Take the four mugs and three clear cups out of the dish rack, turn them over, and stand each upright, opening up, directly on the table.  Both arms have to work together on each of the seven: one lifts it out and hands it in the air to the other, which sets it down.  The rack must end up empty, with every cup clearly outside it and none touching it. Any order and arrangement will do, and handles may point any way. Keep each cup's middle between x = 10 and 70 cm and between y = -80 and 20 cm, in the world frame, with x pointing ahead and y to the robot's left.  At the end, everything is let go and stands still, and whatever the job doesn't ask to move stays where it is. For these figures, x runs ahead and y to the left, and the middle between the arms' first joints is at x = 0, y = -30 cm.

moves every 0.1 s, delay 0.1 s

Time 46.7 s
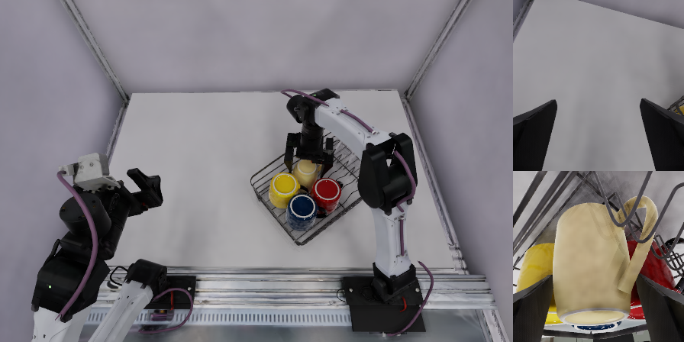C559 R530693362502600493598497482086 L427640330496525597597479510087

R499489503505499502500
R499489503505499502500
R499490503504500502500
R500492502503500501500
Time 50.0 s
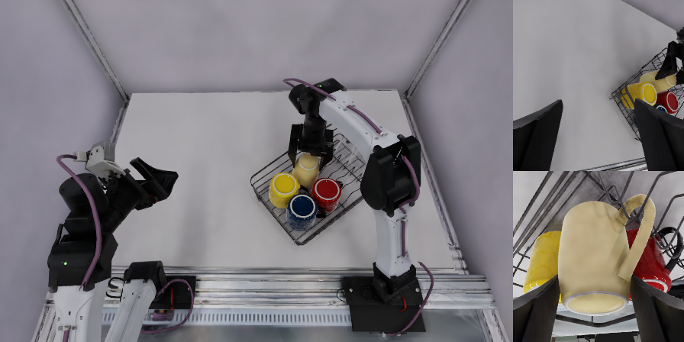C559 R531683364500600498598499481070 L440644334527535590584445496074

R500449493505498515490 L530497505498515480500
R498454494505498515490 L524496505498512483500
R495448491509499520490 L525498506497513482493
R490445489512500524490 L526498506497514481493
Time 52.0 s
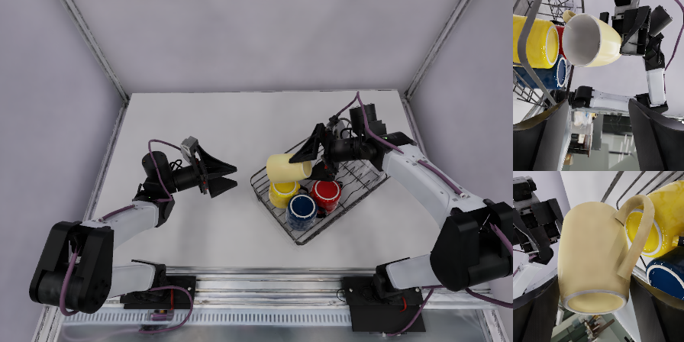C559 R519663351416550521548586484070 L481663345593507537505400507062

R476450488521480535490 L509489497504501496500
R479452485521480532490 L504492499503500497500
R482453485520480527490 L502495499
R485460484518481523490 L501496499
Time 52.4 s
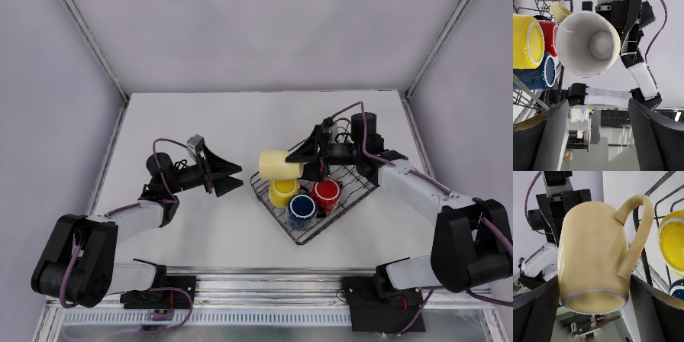C559 R514659350405526519525597494070 L483660344594503534501400504062

R486466482516481519490 L501498499
R488470480516482517490 L501498498
R491472482515485513490 L501499498
R494474483514487511490 L501500498
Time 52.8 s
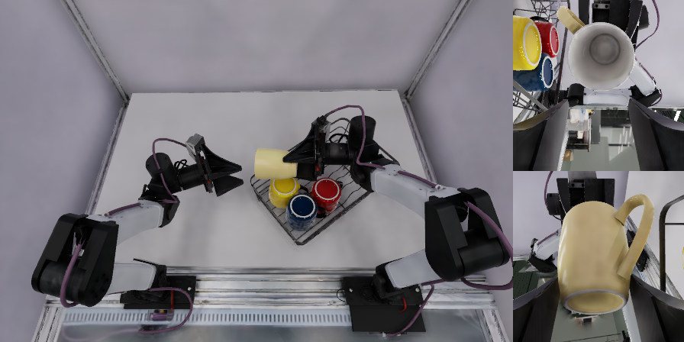C559 R510656349401511511511599502070 L484659344594501534500400503062

R495475484513488509490
R496478486512489508490
R496481487510491506490
R497483489509492505490
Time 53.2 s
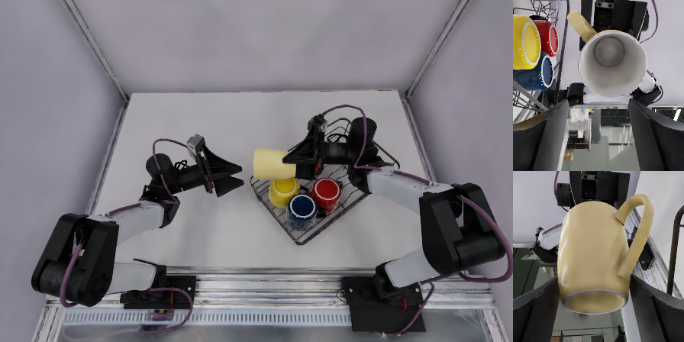C559 R510654347400504506505600507070 L484659343594501534500400502062

R498484489508493504490
R498484490508493504490
R498485490508494503490
R498487491507495503490
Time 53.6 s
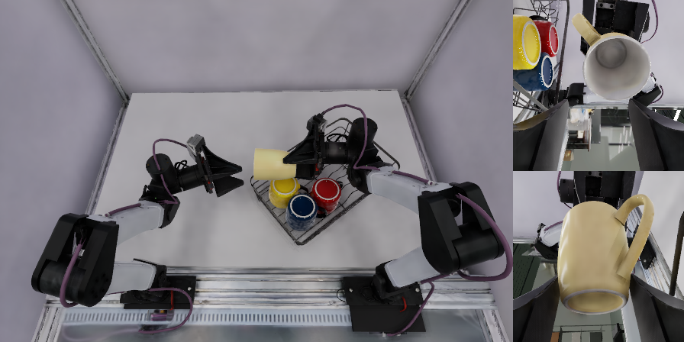C559 R509653346400503504503600509070 L484659343594501534500400502062

R498489494506496502490
R499491498505498501490
R500493500503500501490
R500494502
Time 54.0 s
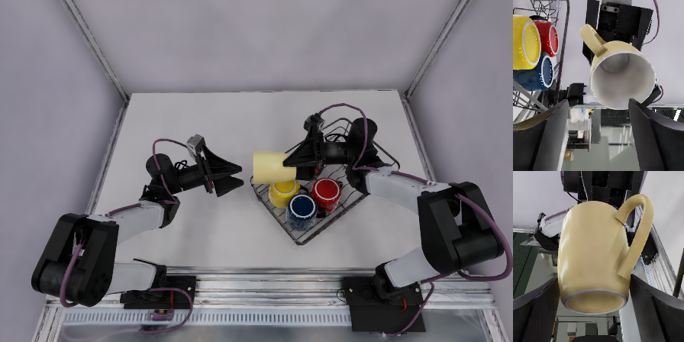C559 R509651344400501499501599512070 L484659343594501534500400502062

R500494503
R500495503
R500495502
R500497502
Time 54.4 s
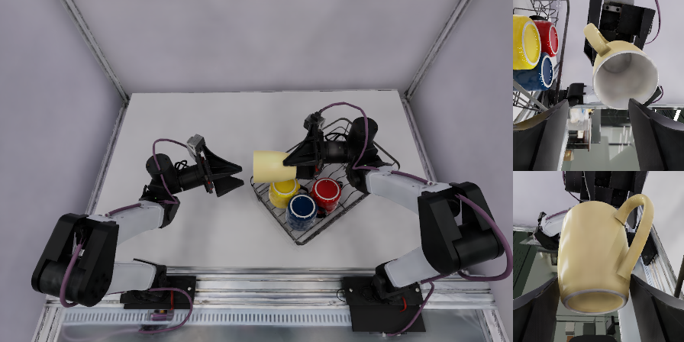C559 R509650344400500499500599514070 L484659343594501534500400502062

hold
R500501502
R500502501
R500502501
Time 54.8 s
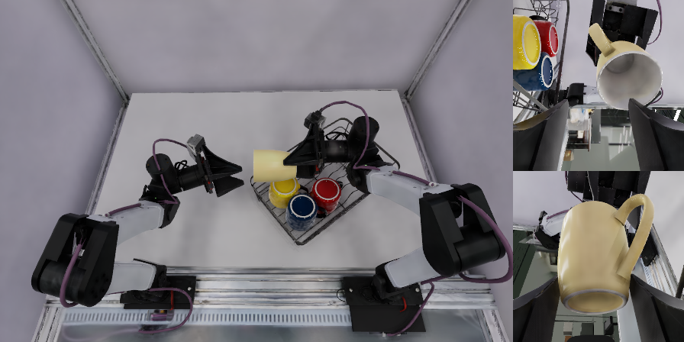C559 R509649344400500499500599515070 L484659343594501534500400502062

R500502501
R500502501
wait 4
L503500501
L505499501
L512498502
L517498504
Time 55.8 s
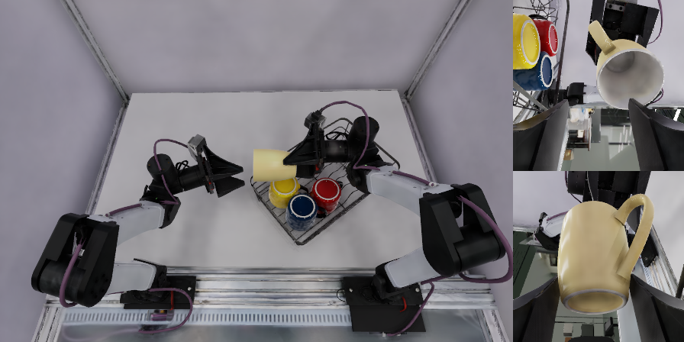C559 R509649344400500500500599515070 L485659343594501534500400502062

L524497506
L528496509
L527494511
L524493511502497500500
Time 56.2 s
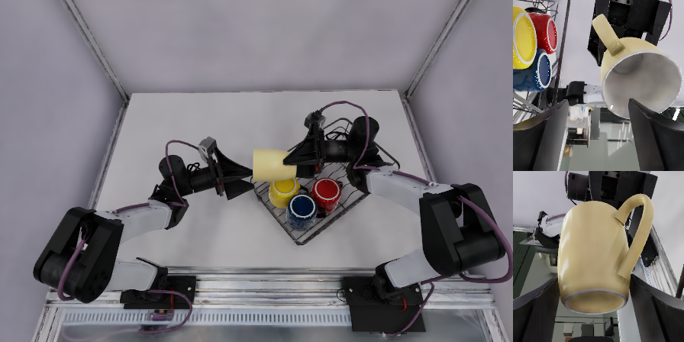C559 R509649344400500500500599515070 L492660341595502531501400504062

L517493511502497500500
L512493511502497500500
L507493511502497500460
L504495510502498500460
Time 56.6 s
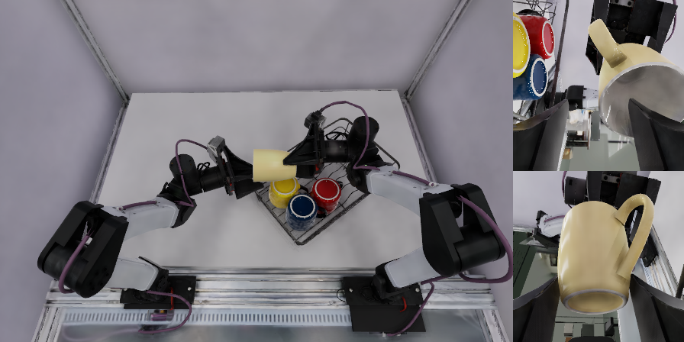C559 R509650344400500500500599515070 L497660342595503532501400504056

L503495509502498500460
L503497507502499500477
L503497506501500500481
L503498505502500501491
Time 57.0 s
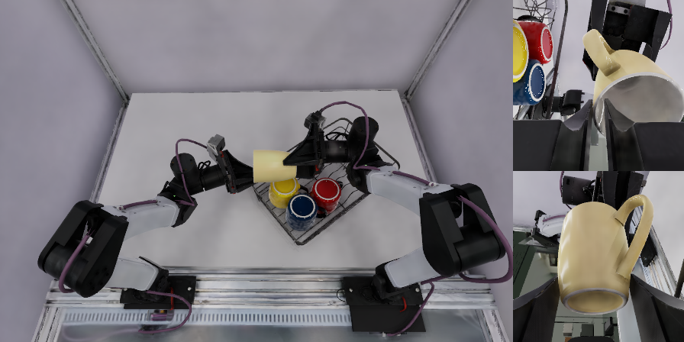C559 R509650344400500500500599515070 L498659343594502534501400505010

L502497504503500501491
L502497503503500500491
R499499499499499500517 L501497502503500500492
R499499498499499500517 L501497502503500500492
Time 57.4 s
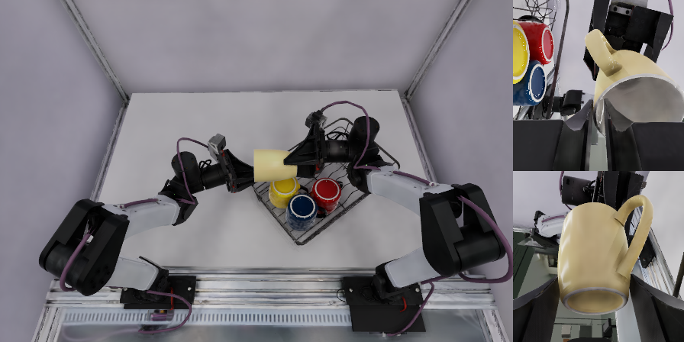C559 R509650345400500501500599516070 L498659344594503534501400506010

R500499498499499500516 L495497501503500501492
R502501499 L490492500502500499495
R507502501501500499500 L475490502502500501495
R511503501501501497500 L462491503501500504495
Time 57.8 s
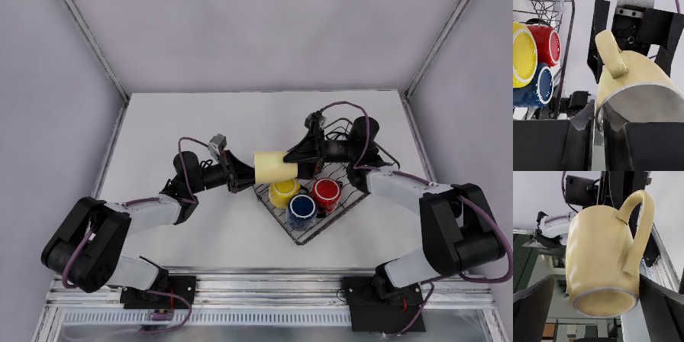C559 R509649345400500500500599512086 L498661344594505534505400503006

R515504503500503495500 L452492508501498508495
R517505504498505492500 L451493509501498510495
R516505505499506492500 L462493504501501509495
R515509505497507489500 L464496505500502511495
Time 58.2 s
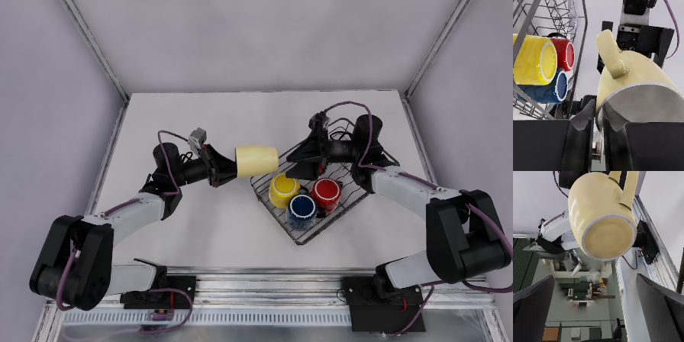C559 R512649345400504503504600509086 L484661350590513541514401501006

R516513506496508487500 L463499506499501514495
R516515507495509486500 L463499507498501514495
R518516506494510484500 L460498507499500515495
R519518504493510482500 L460500505498501515495
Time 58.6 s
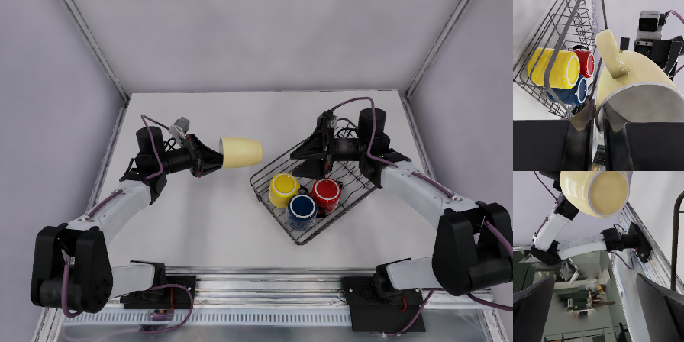C559 R515650346401513509514599503086 L473661357586526545529404499006

R519518502493509483500 L463503502496501514495
R520518502493509482500 L462506504495501514495
R521519500493508481500 L462510504494501515495
R520517500493507481500 L463510505494500514495
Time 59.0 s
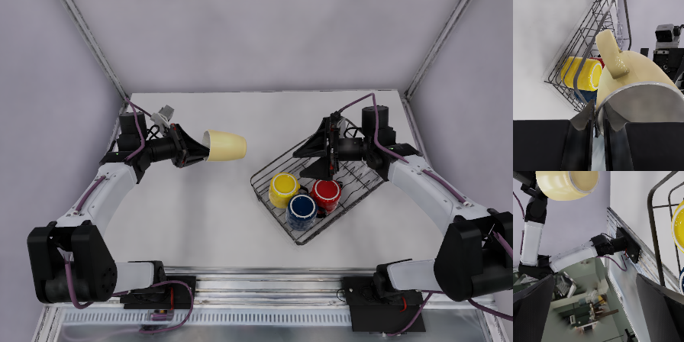C559 R519653348406528516528596493086 L461660362579539547546411497006

R521516500494507481500 L461509507494499516495
R522518499493507480500 L460509507494498516495
R521518499493506481500 L463508506494498515495
R522518499492506481500 L462509507494498515495
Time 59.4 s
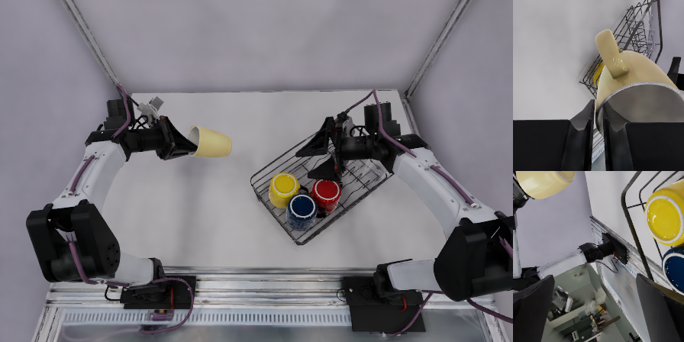C559 R523655349413544521541590484086 L449663369569554548563422498006

R523518500492506480500 L461510507494498515495
R522520500491505481500 L463509507494498514495
R523521500491505480500 L461509508494498514495
R523522499490505479500 L461510508494498515495
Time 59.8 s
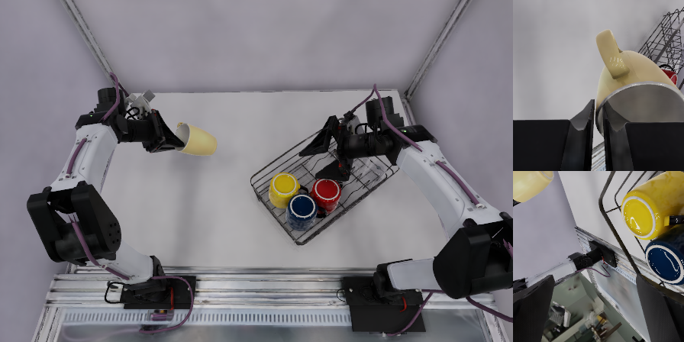C559 R527657350422558524553581475086 L438666374557567548577436499006

R522521498491504480500 L463509508494497514495
R522520498491503480500 L461510509493497514495
R522520496490503480500 L460511508493497514495
R522520496490502480500 L460511509493497514495
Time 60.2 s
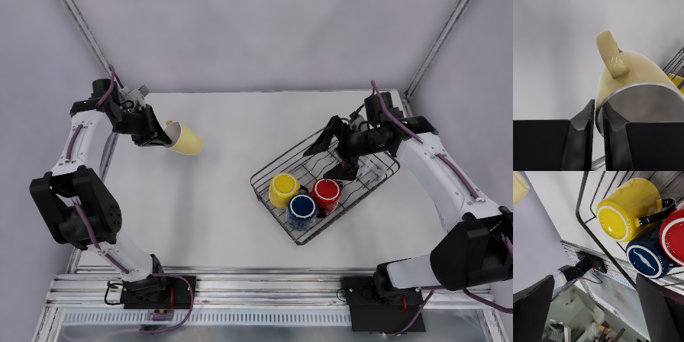C559 R531661352435572525563569465086 L427670380544577546587451500006

R522520495489502479500 L459513509493497514495
R521519494489501479500 L459513508493497515495
R521519493489501480500 L459513509493497514495
R522519493488501480500 L458513509493498515495
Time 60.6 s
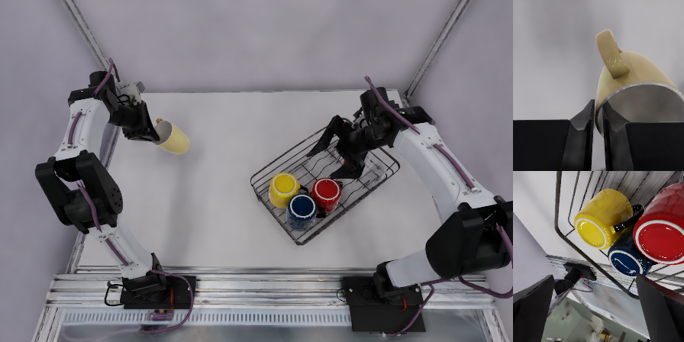C559 R536665354449583523571556457086 L415674387529586543595468500006

R522519492487501480500 L457514509493498515495
R522518493487501479500 L456514509493498515495
R523519492486501478500 L457518507492497515495
R525519491486501477500 L459521505492497514495
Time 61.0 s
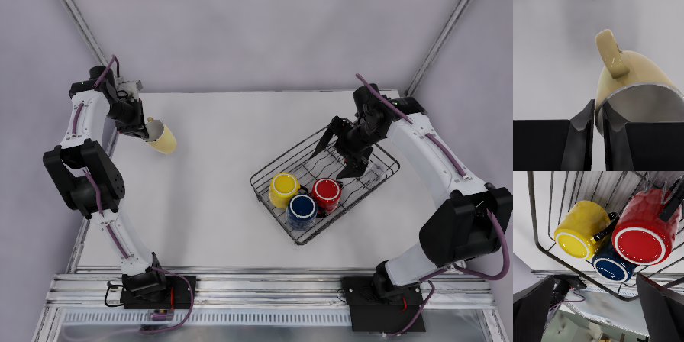C559 R540668355464592518577540451086 L404680394514591539599485498006

R524517490486501479500 L465519501493497512495
R523518489486501480500 L474520497494496509495
R522518489487500481500 L481518495497496507495
R520517489488500483500 L485515497499495505495
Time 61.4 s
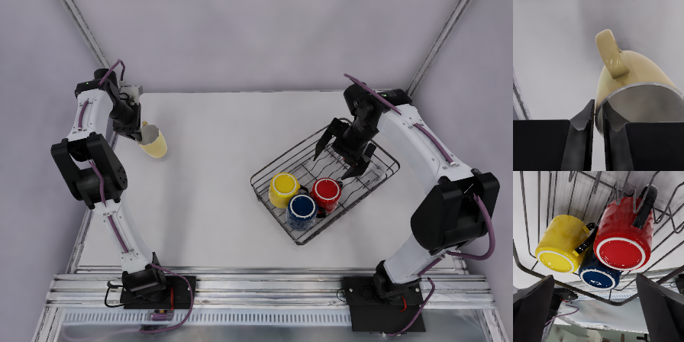C559 R544673356480597511581523445086 L395687396502594533600499496006

R517514489489499486500 L489513497500495503495
R515513489490498488500 L492512495499495501495
R513512488491498490500 L495511495499495499495
R511512488492498491500 L497512493499495499495
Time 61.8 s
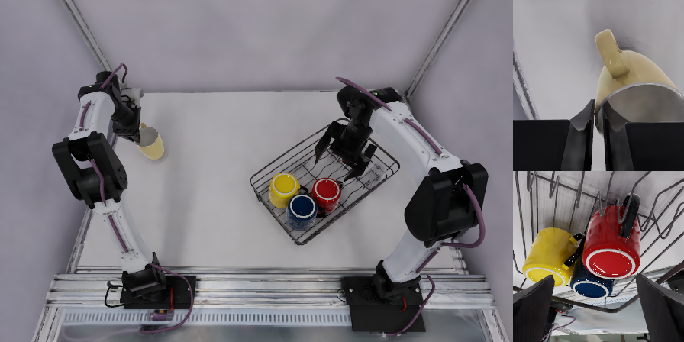C559 R546676356489599506581512443086 L393690397497594534600504495006

R510513488492498491500 L498513493499495498495
R510513488492498492500 L498512492498495498495
R510515488491498492500 L498508493499494498495
R510516488491498493500 L498506494499494498495
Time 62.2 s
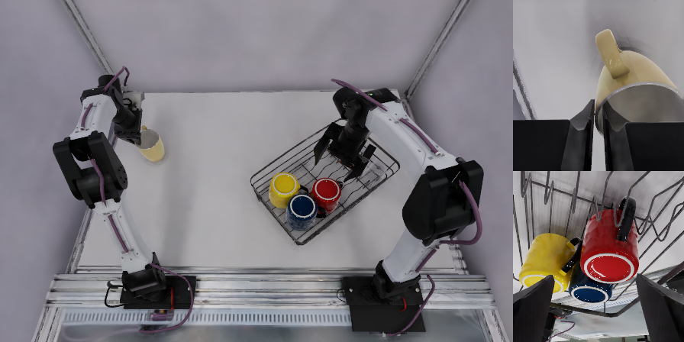C559 R546678356494600506581509442086 L393693397497594533600505495006

R510514487491497493500 L498507493499495498495
R510512486492497494500 L499506492499495497495
R510510486492496495500 L499506492499495497495
R510509486492496495500 L500505492498495497495
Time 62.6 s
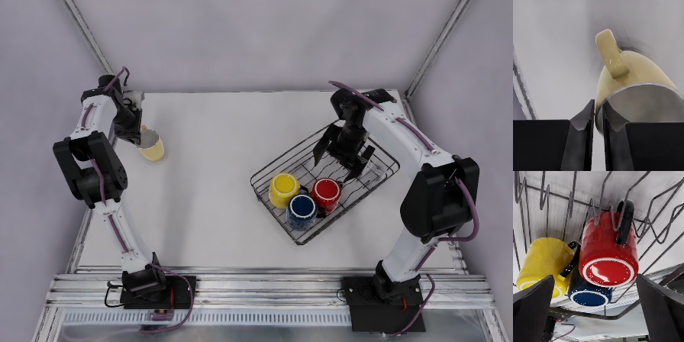C559 R546680356496600504580506441086 L392693397496594534600506495006

R509508487493496495500 L500505492498495497495
R509508487493496495500 L500505492498495497495
R508508488493497496500 L500505492498495497495
R507506489494497497500 L500505493498496497495
